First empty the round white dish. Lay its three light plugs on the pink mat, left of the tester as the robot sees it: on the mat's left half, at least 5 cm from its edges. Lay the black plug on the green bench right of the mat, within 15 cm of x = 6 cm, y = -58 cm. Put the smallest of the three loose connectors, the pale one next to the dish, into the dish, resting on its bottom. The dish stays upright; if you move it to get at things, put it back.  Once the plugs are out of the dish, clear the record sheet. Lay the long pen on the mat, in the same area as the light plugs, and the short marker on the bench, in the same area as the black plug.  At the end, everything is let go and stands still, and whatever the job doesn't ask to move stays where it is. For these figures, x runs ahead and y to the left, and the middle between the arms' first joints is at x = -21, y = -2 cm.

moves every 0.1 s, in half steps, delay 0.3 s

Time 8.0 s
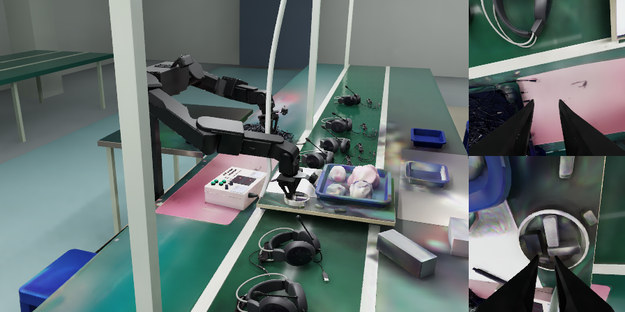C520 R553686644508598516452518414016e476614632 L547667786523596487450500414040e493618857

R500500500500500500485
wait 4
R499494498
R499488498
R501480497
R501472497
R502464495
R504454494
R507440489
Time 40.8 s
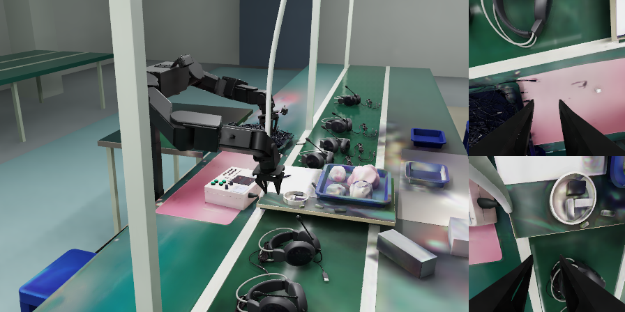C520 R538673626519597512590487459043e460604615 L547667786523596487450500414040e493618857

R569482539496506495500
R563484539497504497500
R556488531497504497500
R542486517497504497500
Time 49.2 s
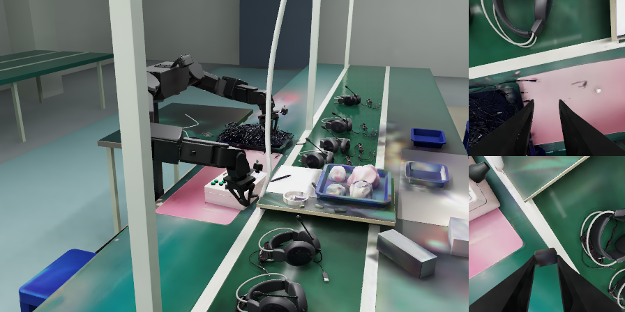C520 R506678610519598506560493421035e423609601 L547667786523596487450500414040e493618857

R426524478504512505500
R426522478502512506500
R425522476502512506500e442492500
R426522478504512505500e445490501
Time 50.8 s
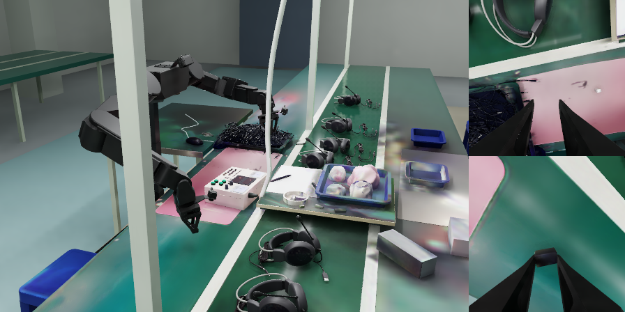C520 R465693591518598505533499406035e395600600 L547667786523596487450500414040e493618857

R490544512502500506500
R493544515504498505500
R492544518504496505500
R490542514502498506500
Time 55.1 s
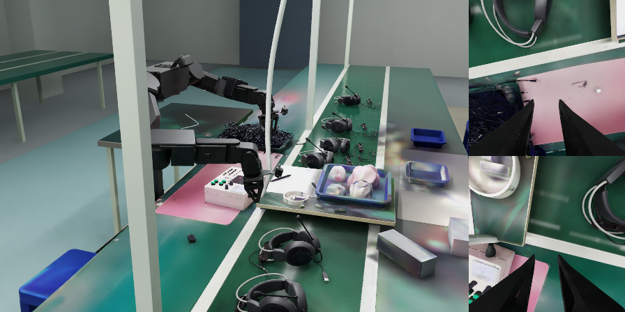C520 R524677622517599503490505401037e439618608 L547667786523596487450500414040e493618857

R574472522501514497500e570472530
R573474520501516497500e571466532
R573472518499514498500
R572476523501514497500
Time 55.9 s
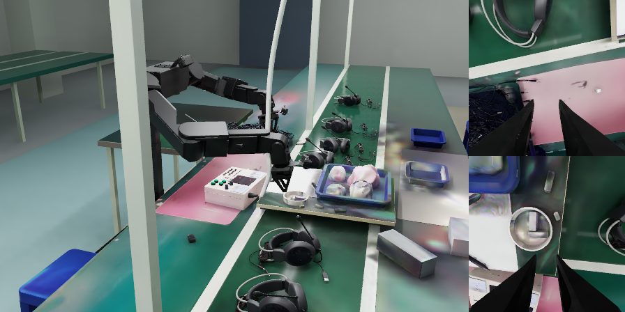C520 R550674635517599503473508404032e465616622 L547667786523596487450500414040e493618857

R532496495501508497500e530478523
R521502488497506499500
R513506489
R509506495
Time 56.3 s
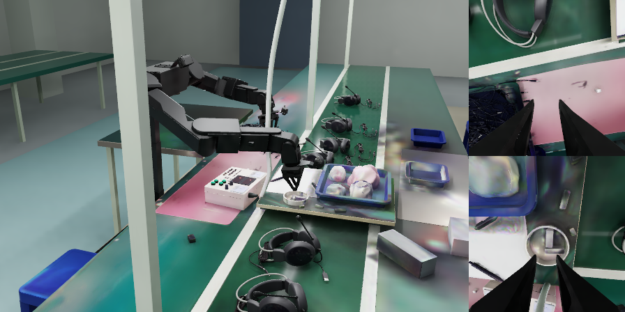C520 R559676639518598503468509406032e474615629 L547667786523596487450500414040e493618857

R507506495
R506508493
R504512494
R503514497
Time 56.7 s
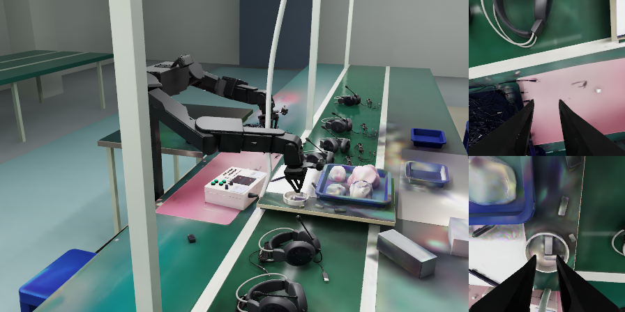C520 R561677638518598502466509406032e476614631 L547667786523596487450500414040e493618857

R501514497
R499508498
hold
hold
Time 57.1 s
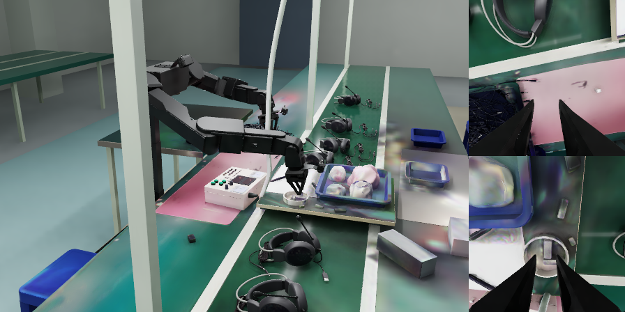C520 R561680638519598502466508406032e477615632 L547667786523596487450500414040e493618857

hold
R501508497
R501514497
R499520498
R500518500
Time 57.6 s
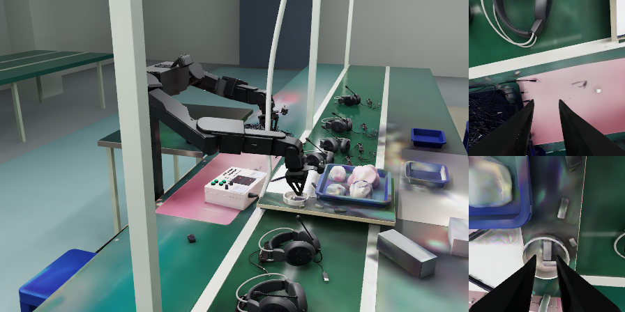C520 R562680637519598502466508406032e477615633 L547667786523596487450500414040e493618857

R502516499
R503512501
R502512499
R502514499
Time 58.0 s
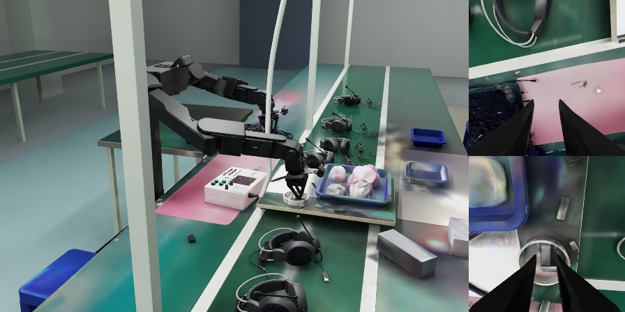C520 R562683637519598502466508406032e477616634 L547667786523596487450500414040e493618857

R502510499
R500504500
hold
hold
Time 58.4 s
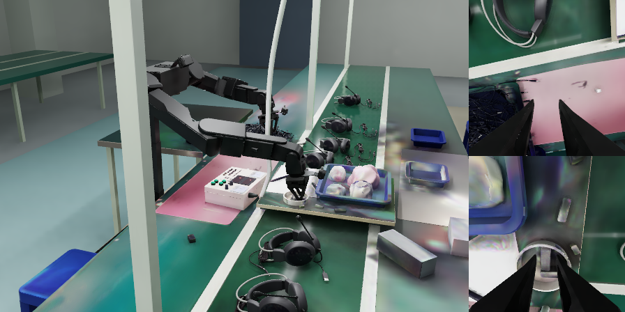C520 R562686637519598502466508406032e478617635 L547667786523596487450500414040e493618857

hold
R500500500502500499495
R500500500502500499495
R499500498500500500490
R499500498500500500490
R499500498500500500490
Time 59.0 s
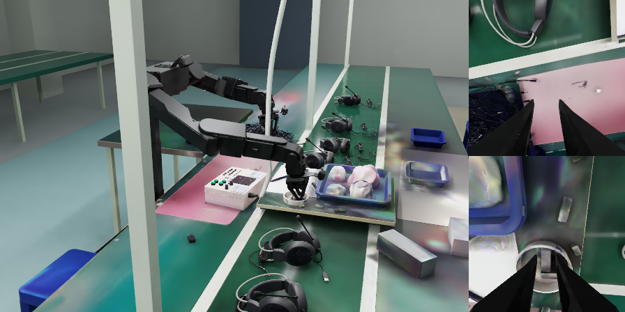C520 R562686637519598502466509406027e478617635 L547667786523596487450500414040e493618857

R499500498500500500491
R499500498500500500492
R499500498500500500493
R499500498500502500495
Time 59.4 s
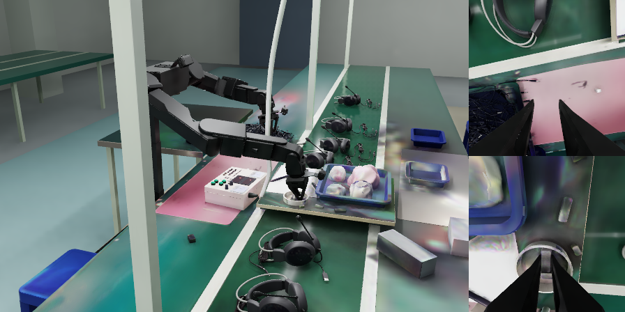C520 R562686637519598502466509406015e478617635 L547667786523596487450500414040e493618857

R499500498500502500495
R499500498500500500505
hold
hold
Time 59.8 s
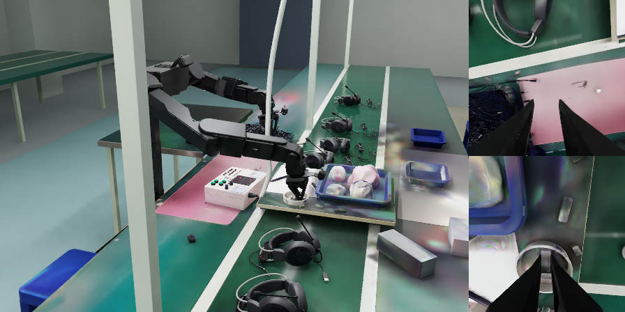C520 R562686637519598503466509406014e478617635 L547667786523596487450500414040e493618857

hold
R498494501
R496488501
R499480503
R501474502
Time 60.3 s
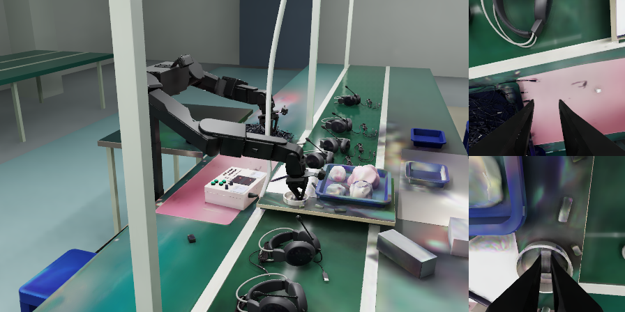C520 R562686637519598502466509406014e478617635 L547667786523596487450500414040e493618857

R501466491
R500460487
R503442486
R508428486
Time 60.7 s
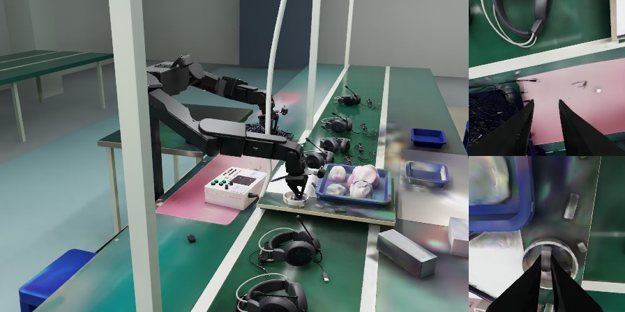C520 R561685640517598503467509406014e478616635 L547667786523596487450500414040e493618857

R485430478498494494500
R458440466497490497500
R452458462497490497500
R448474468497488497500
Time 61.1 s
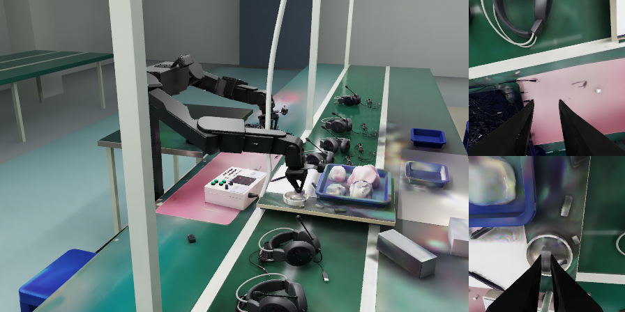C520 R560676639517598504468509406014e475614630 L547667786523596487450500414040e493618857

R439486484497484499500e442482447
R430492483497484499500e435482445
R422496478494484500500
R423492494497484499500
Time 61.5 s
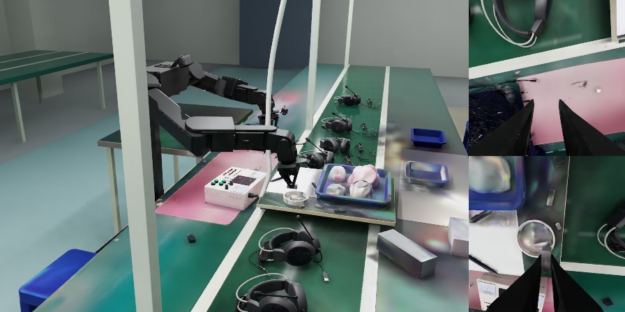C520 R550671634518598505474510404014e465611620 L547667786523596487450500414040e493618857

R420502508498482501500
R420502514498482501500
R419498512498482501500
R421496512497484499500
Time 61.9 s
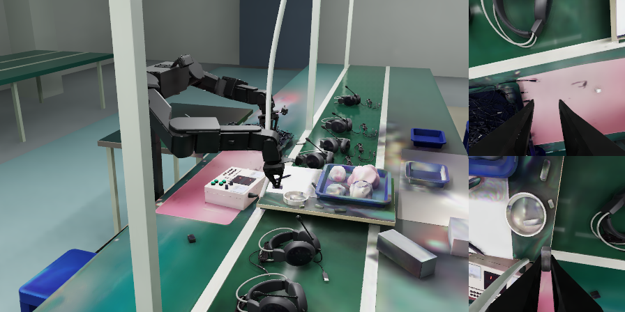C520 R536671631517598505483507402014e453609612 L547667786523596487450500414040e493618857

R421500516497484499500e441480473
R418500521496482501500e444478476
R418496521496482501500
R433492531497482499500
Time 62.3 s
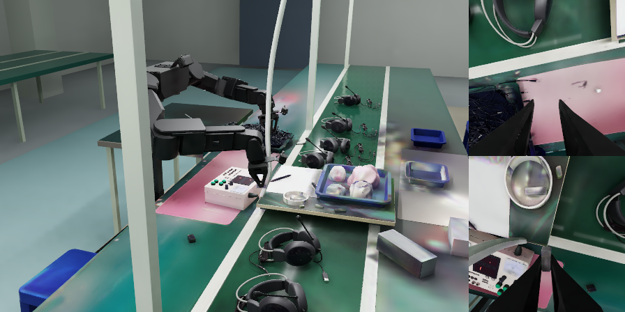C520 R522671634517598506493507400014e442609606 L547667786523596487450500414040e493618857

R432498540496482499500
R434504547496480501500
R442502557498478501500
R454502560497480499500
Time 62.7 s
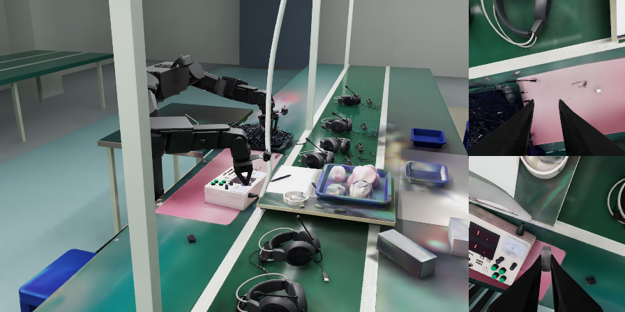C520 R509671640516599506504506400014e434607603 L547667786523596487450500414040e493618857

R458504564497480499500
R468506571498480501500
R480506580500478500500
R490504589499478498500e554508519
